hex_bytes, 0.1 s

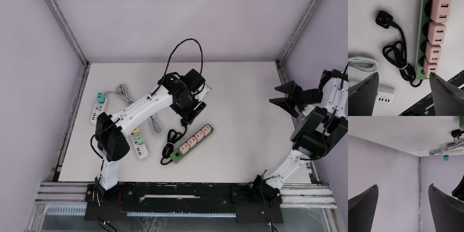R 416 744 512, -55 77 33, -52 -1 -85, 66. L 28 764 434, 27 94 22, 67 -2 -74, 65. Camera 945, -2 87 49, 100 3 0

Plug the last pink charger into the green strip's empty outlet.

8008008008008008003447EE7E77E7800800800374
